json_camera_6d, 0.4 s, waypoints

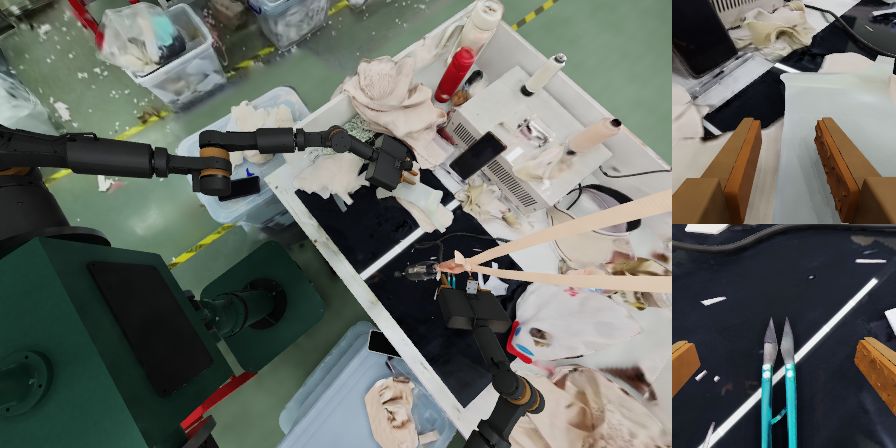R 352 162 715, 7 -53 85, 100 9 -2, 72. L 240 -145 775, 86 35 37, -29 93 -21, 24. Camera 1228, 0 -22 -98
{"right": {"position": [0.352, 0.162, 0.715], "rotation": [0.068, -0.844, -0.532, 0.995, 0.095, -0.024], "gripper": 0.072}, "left": {"position": [0.240, -0.145, 0.775], "rotation": [0.415, -0.076, -0.906, -0.286, 0.935, -0.210], "gripper": 0.024}}

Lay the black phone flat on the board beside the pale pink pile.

{"right": {"position": [0.352, 0.162, 0.715], "rotation": [0.068, -0.844, -0.533, 0.995, 0.095, -0.023], "gripper": 0.072}, "left": {"position": [0.240, -0.145, 0.773], "rotation": [0.412, -0.074, -0.908, -0.288, 0.935, -0.207], "gripper": 0.026}}
